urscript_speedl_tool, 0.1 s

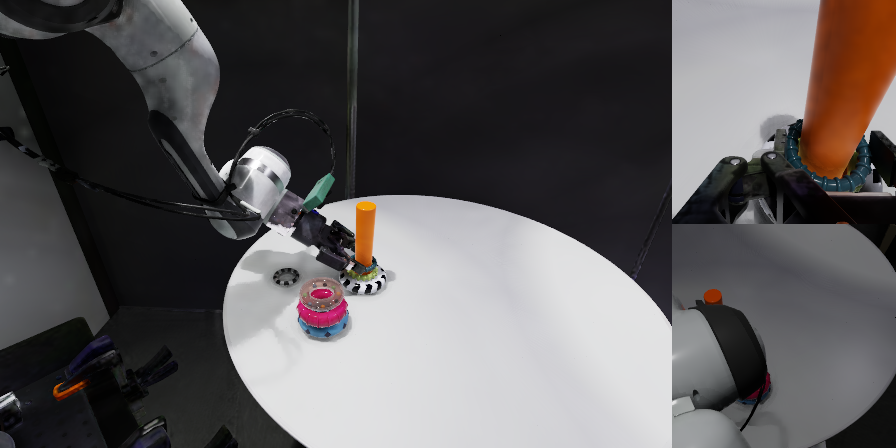R 54 443 640, 84 52 -16, -18 -2 -98, 63. Camera 500, -1 48 88, 100 1 0

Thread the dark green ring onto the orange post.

speedl(in_tool([0.005, 0.003, 0.001, -0.02, -0.02, -0.01]), a=5)
rq_move(190)
